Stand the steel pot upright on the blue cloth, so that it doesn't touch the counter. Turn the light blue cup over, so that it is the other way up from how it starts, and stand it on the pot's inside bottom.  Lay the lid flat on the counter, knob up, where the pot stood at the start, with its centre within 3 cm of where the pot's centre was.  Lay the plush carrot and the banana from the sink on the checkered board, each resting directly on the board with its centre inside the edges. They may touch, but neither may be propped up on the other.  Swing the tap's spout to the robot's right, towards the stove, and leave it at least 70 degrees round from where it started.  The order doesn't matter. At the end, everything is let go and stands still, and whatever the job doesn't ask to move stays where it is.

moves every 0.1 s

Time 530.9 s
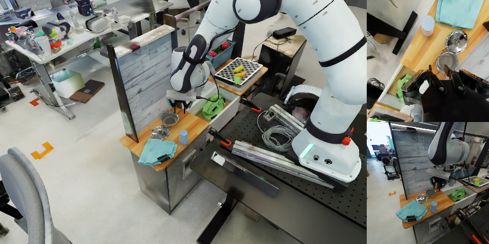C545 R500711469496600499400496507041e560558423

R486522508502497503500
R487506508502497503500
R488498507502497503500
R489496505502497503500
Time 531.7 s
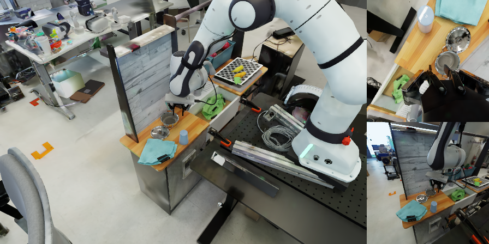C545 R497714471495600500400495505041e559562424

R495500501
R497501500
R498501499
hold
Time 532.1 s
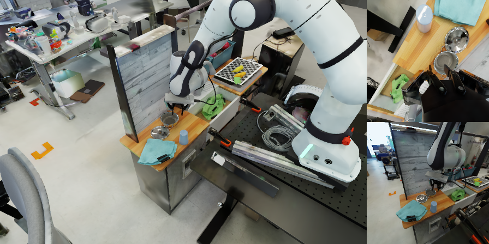C545 R496714471494600501400494504041e559563424

hold
hold
R499510501
R498518503
R498525503
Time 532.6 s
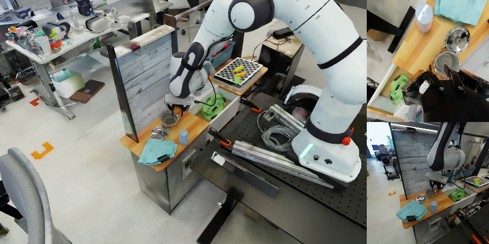C545 R496716471494600500400494504041e558565425

R498530503
R498529502
R498526502
R498518501
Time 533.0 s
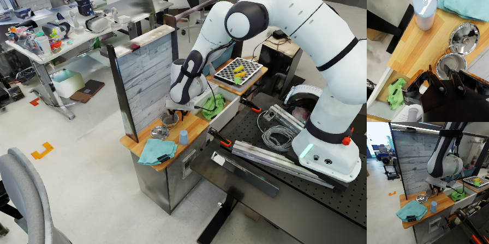C545 R497725471494600500400494504041e557571426

R498511501
R498504502
R498500502
R499498502500500500460
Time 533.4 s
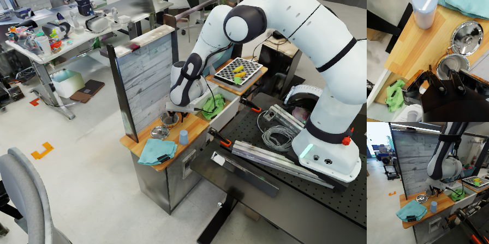C545 R497727471494600501400494504041e557573426

R499498501500500500460
R500499500499500500461
R500499500499500500470
R500499500499500500479
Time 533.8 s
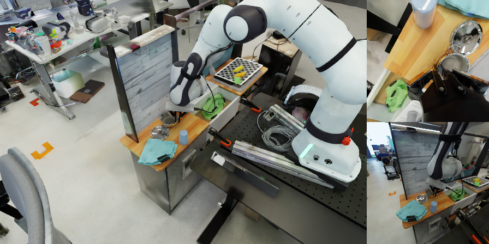C545 R496726472493600501400493504010e557573427

R500499500500500500488
R502500498500500499492
R503501497500500499492
R503501497500500499492
R503501497
R503484497
R502468496
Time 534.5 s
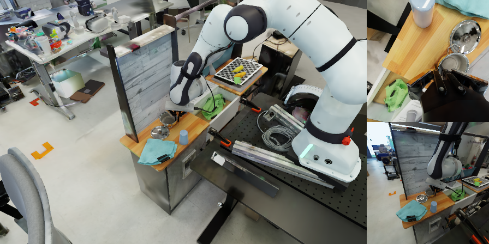C545 R496726472493600501400493504008e557572426

R498459476500503499492
R494453456500507499492
R490460431499510499492
R488469416500513499492
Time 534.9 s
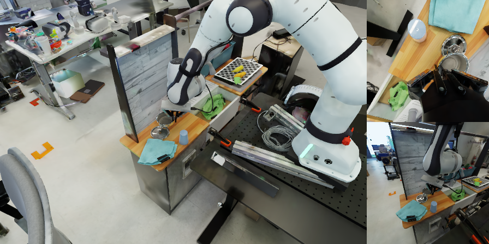C545 R492718460493600500401493508008e555565420

R488479410501514500492
R489484412502515500492
R490487420503515500492
R491487429503515501492
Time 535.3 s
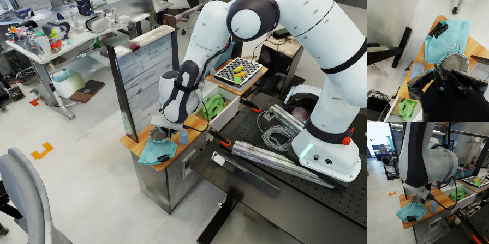C545 R486717431494600500402495519008e550560404

R492490445503513501492
R493494458502511502492
R496501478502509502492
R498508493502507502492
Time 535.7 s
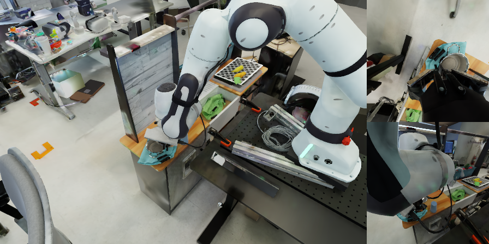C545 R484718415495600500404495526008e547560393

R500513504502505502492
R499515508502504502492
R496514508502504502492
R493512508502504502492
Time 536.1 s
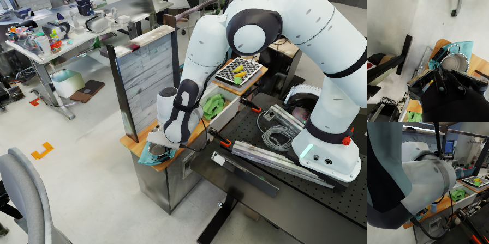C545 R486722415495600501404495527008e546562393

R491508508502504503492
R491506507502504503492
R491503507502504503492
R492501506501504502492
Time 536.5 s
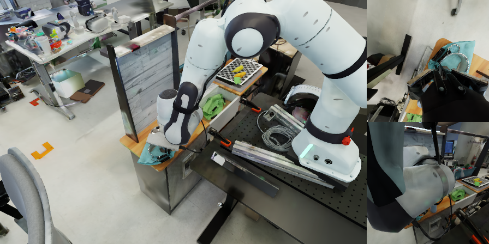C545 R486724416495600501404495527008e545565393

R492501506501504502492
R493501506501503502492
R493501506501503502492
R495501505501503502492
R496501504
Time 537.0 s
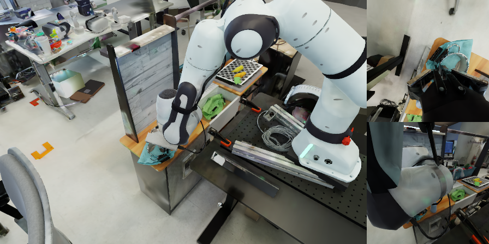C545 R484724417493600502405493530008e545565393

R498501502
hold
hold
hold
hold
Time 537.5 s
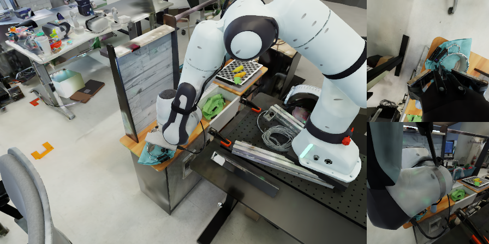C545 R484724417493600502405492530008e545566393

hold
hold
hold
hold
R501499500500500499518
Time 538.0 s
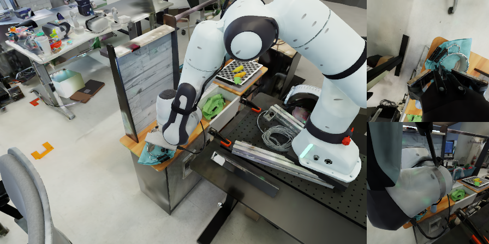C545 R484724417493600503405492530008e545566393

R501499500500500499518
R501499500500500499518
R501499499500500500510
R501481499
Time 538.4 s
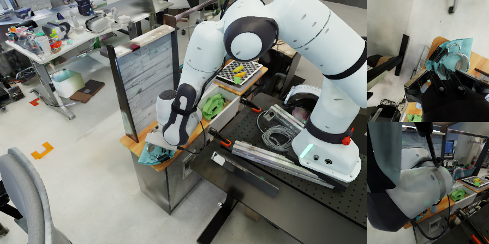C545 R484724417493600503405492530026e545565392

R501465499499499500500
R503457500497488500540
R507454498493478500540
R512461498490467498540
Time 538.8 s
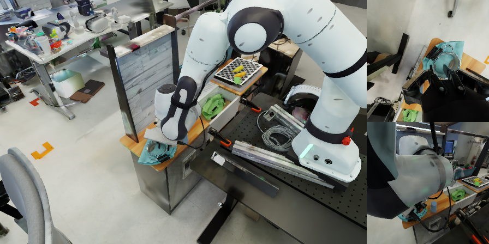C545 R482717417491600501402491520041e547561395

R515469500487460498535
R516476503487456497526
R514480503486455497518
R512483502487454496510
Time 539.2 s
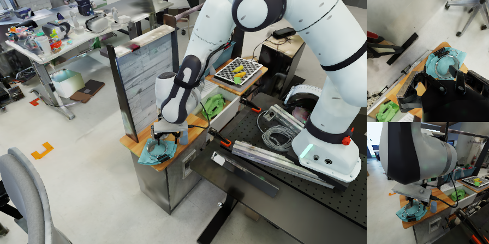C545 R486713419498599487402495481071e553556408

R508484501487453495500
R506486502488453494500
R504489504489453494500
R504494506490453493500
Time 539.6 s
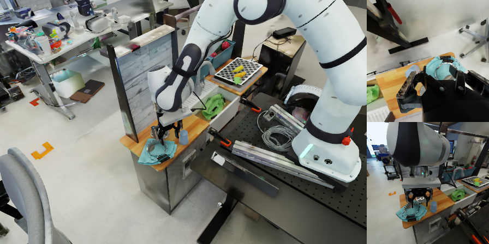C545 R489709419513597478419497441072e555557414

R504498508491454492500
R504500510492454491500
R503501511493454490500
R503501513495454490500
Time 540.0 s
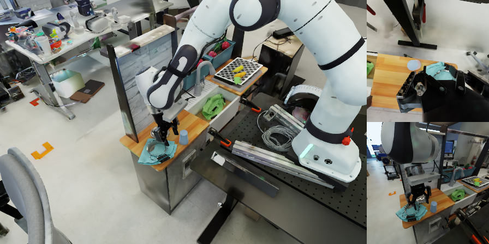C545 R492709420530593479448498415072e554562415

R502500514496453489500
R502500514498453489500
R502499514499453488500
R502498515501454488500
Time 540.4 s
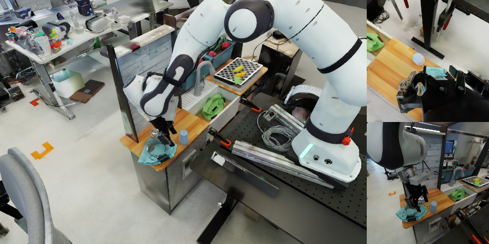C545 R495709421548588496495498400072e549568411

R503498517502454488500
R503497520504453488500
R503496521505453489500
R503495521507454489500
